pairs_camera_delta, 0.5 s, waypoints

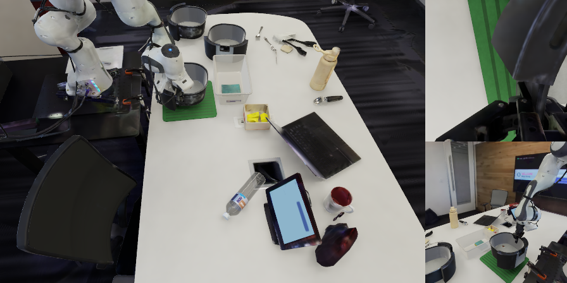R -157 -217 1333, 2 41 91, 4 -91 41, 6. Camera 1120, 0 -55 -83

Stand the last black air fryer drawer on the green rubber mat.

position x=-1 y=+23 z=+40 rotation rx=+0.2 ry=-0.8 rz=-0.1 grip=-6
